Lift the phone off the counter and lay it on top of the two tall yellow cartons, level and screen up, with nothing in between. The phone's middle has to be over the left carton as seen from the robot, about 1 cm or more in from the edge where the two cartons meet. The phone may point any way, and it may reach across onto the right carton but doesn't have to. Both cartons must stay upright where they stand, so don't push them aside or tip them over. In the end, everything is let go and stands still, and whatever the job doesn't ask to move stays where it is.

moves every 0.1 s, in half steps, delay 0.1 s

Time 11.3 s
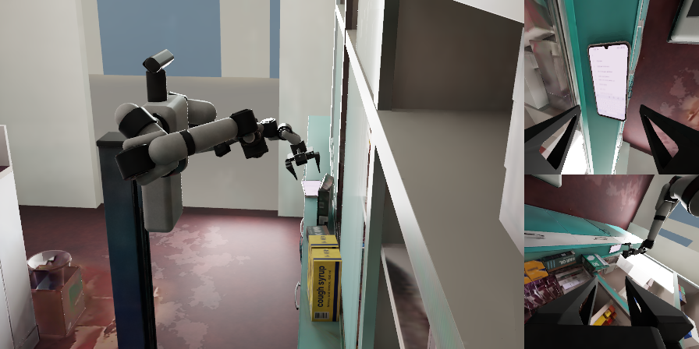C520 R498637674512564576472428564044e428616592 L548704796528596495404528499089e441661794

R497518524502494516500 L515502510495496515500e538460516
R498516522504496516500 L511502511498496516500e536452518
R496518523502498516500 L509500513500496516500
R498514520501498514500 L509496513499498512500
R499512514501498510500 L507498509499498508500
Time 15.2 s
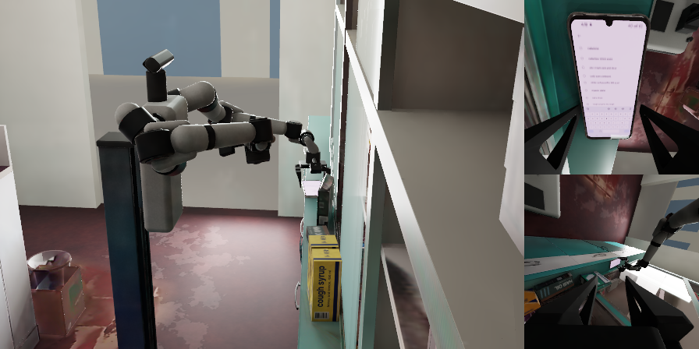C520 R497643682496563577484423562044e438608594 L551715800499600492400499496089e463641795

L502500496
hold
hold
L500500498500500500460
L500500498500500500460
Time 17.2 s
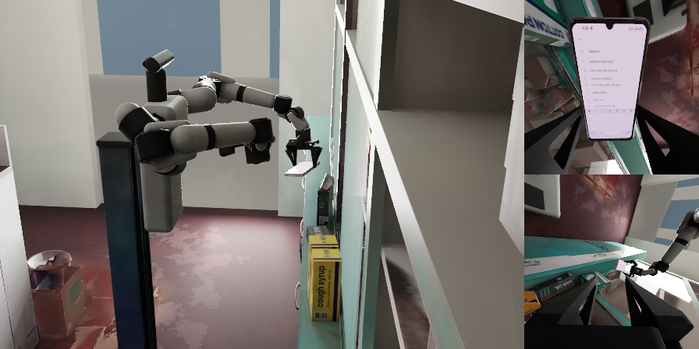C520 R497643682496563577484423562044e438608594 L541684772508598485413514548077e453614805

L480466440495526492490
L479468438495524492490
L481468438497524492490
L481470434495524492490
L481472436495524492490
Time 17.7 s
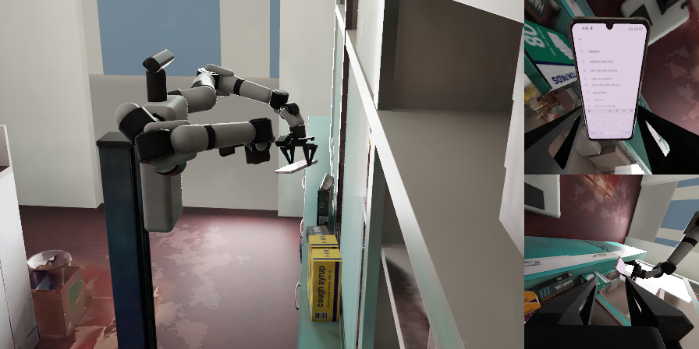C520 R497643682496563577484423562044e438608594 L536677756510597478427521564077e452609804

L479472436495524492490
L481472434493526491490
L483472435493524491490
L485472435493524489490
L483470431493526489490
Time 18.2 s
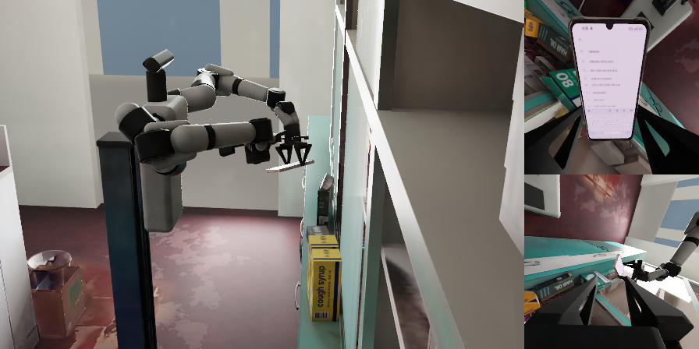C520 R497643682496563577484423562044e438608594 L530672740510595471442529576077e452611804

L483472437493524489490e508542501
L483472437493524489490e510550499
L477480434491526493490
L476486440493524495490
L486472439491524489490
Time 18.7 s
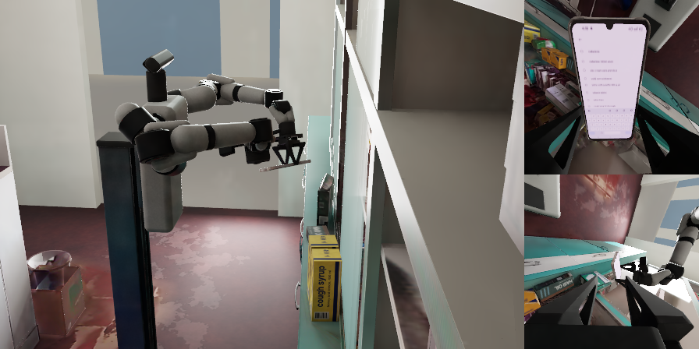C520 R497643682496563577484423562044e438608594 L526666724510592462462539584077e455620804

L485468435491526487490
L482476444493522491490
L484472445493524489490
L486466441490528485490
L489472451491522489490
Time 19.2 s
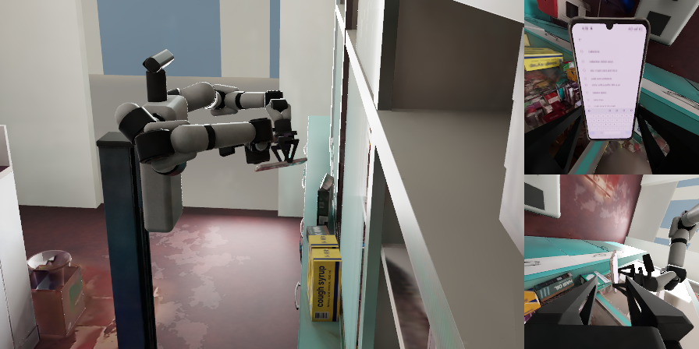C520 R497643682496563577484423562044e438608594 L522660710510588453485548586077e460629800

L491472453493520489490
L490468447493524487490
L493470454491520489490
L497466456491520487490
L497462448490526485490
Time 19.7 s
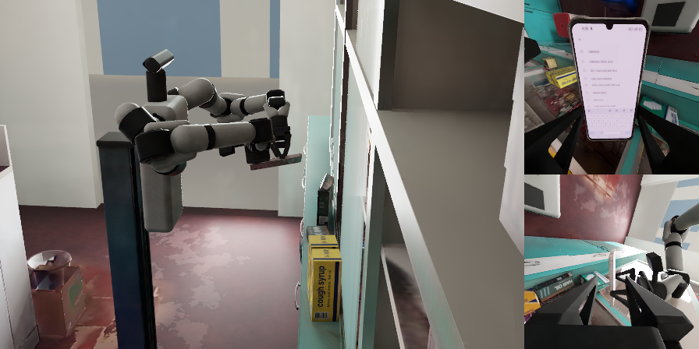C520 R497643682496563577484423562044e438608594 L519653699509583445505554584077e467635794

L492460445488528485490
L499462456491522487490
L504478477495510492490
L503490492
hold
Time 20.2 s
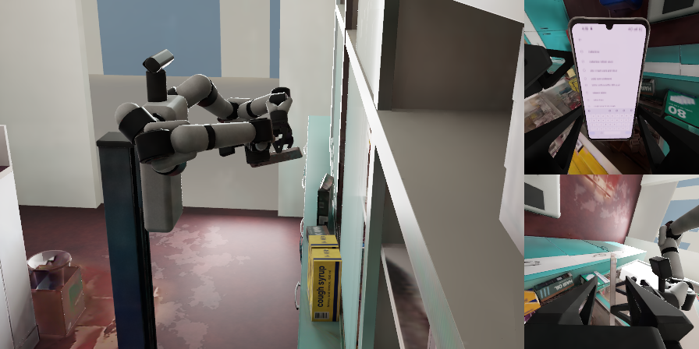C520 R497643682496563577484423562044e438608594 L518647690506579439521559578077e473637788

hold
L501490488
L502480476
L503474470
L505478475502500498490
L506484481e515474490
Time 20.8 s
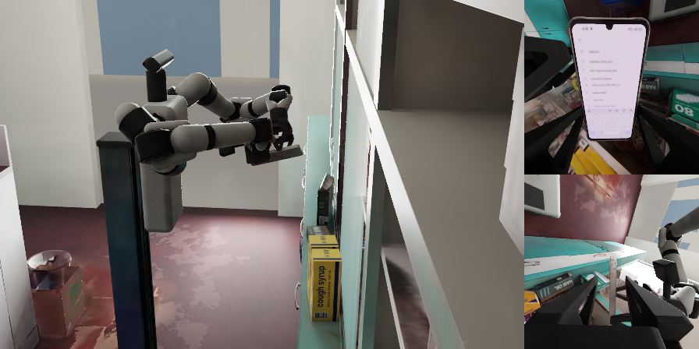C520 R497643682496563577484423562044e438608594 L518643685506579439523558578077e476636786

L505486485e512474495
L507486491
R500500500500500500487 L505488491
R500500500500500500487 L505490489
R500500500500500500493 L503490486
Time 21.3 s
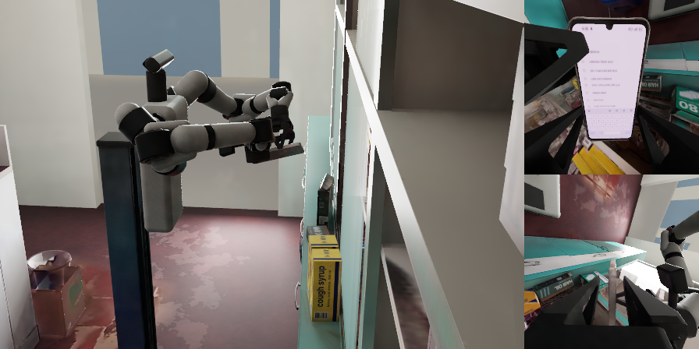C520 R497643682496563577484423562030e438608594 L518641682506580440523557579077e478632785

L505490489e508480495
R500500500500500500470 L503494494e504482500
R500500500500500500470 L504496500
R500500500500500500484 L506500503
R500500498500498500490 L504500504
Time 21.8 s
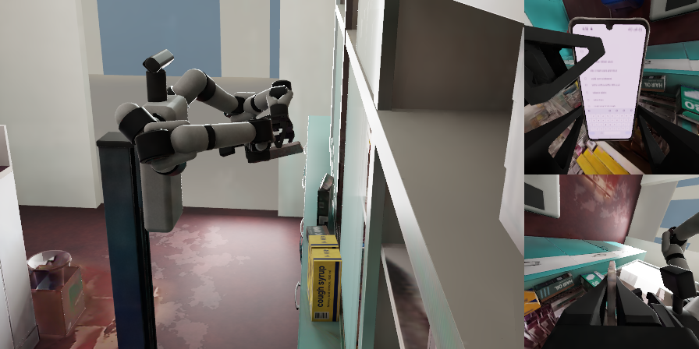C520 R497644682496563577485423562011e438608594 L518640680506580440524557579077e479631783

R500500498500498500490 L504500504
R500500500500500500490 L504500502
L504498502
L504498502
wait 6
L502498500500500500514
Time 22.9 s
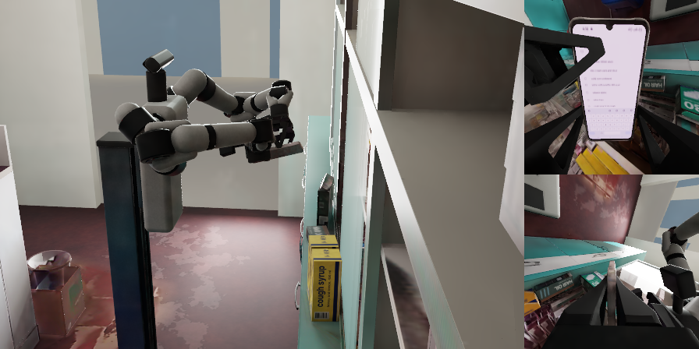C520 R497644682495563577485423562011e438608595 L518640681506580440523557579077e479630784

L504500500500500500514
L504500502500500500513
L494502499
L494504499
L494504499
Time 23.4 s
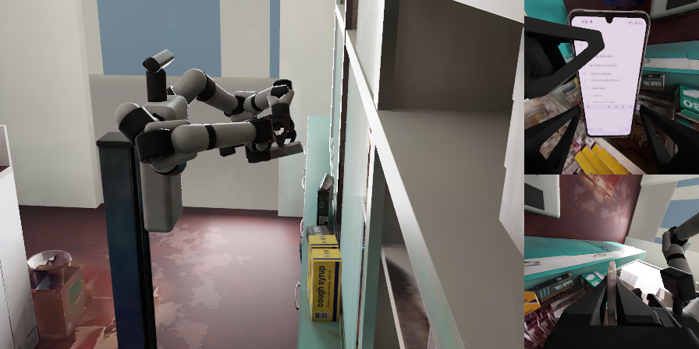C520 R497644682495563577485423562011e438609594 L519639681507580440523557579088e479629785

L496502498
L495488509
L494476521
R501500490502504498490 L494460539
R504500481504508498490 L491450547
R507498485502506498490 L493468533
R509500473504512496490 L494470535
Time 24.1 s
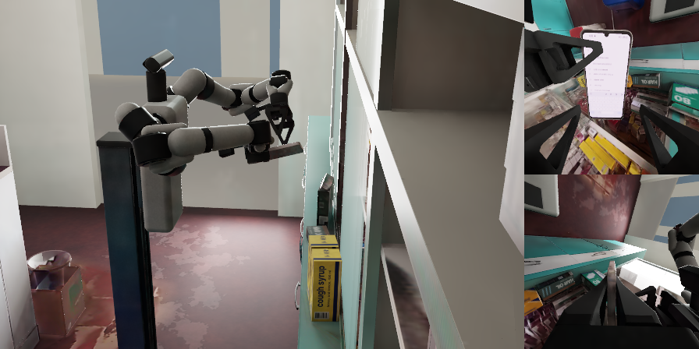C520 R497644680498562578486422561011e435612593 L518630689507579440523558579088e476623789

R514504456507520491490 L491462545
R512500465507516493490 L498472538
R516504458507520493490 L499482530
R520506442509526489490 L497480532
R519500450509524489490 L503484528e481468514
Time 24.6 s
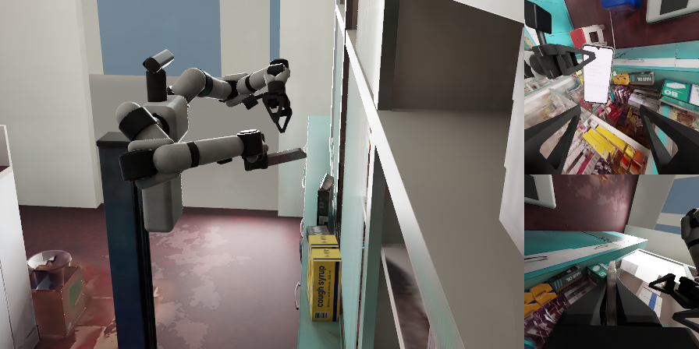C520 R500645670514558581489420559011e425622592 L516623697506579440524558578088e471616793

R519508450511524491490 L504490522
R526508439511528489490 L500490520
R521500452513524491490 L502492516
R523506449513524493490 L503496508
R526506441515528488490
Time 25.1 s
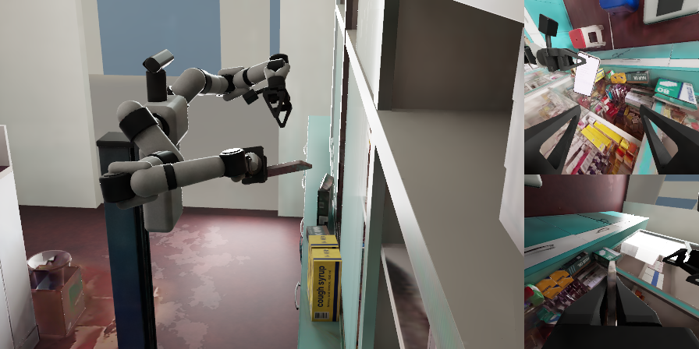C520 R503649658531550581495416554011e413635593 L516622701506580440523557579088e468612795

R523502451511524491490
R523508449513526493490e468552517
R528510441515530488490e466562524
R523498453511522489490
R522492458513522489490
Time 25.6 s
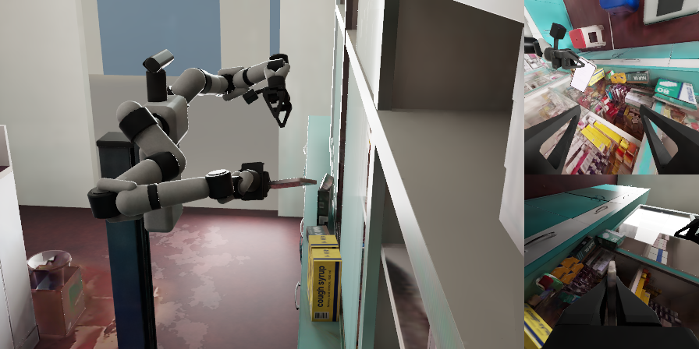C520 R508654645551540576501411546011e405646597 L516622701506580440523557579088e468612796

R529502449515528486490
R533516434519536488490
R530518439521534490490e475556535
R530518441521534490490e482558538
R532508442519534488490
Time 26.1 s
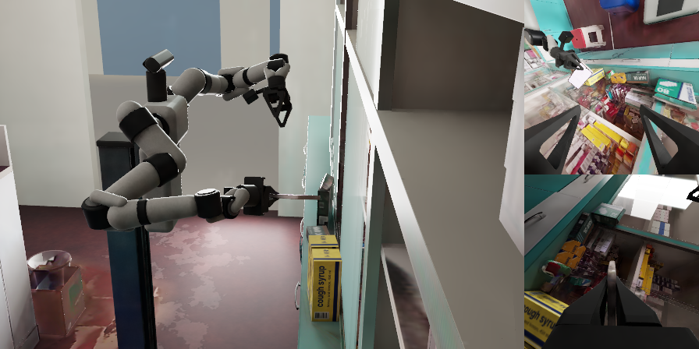C520 R514659633571526565505406533011e399655603 L516622701506580440523557579088e468612796

R535500448519534486490
R531508455519534488490 Le498488500
R530510463519532490490e492548539 Le498486500
R527508467519530490490e496548541
R520498478511520493490
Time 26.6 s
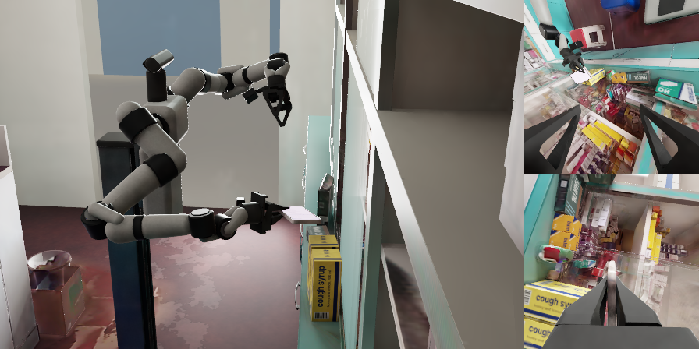C520 R521664623588511546504401515011e396665611 L516621701506580440523558578088e468611796

R518494480509520493490
R521494486511520493490
R519498486511520493490
R513494489507514493490e507526525
R513490491507512493490e509526527
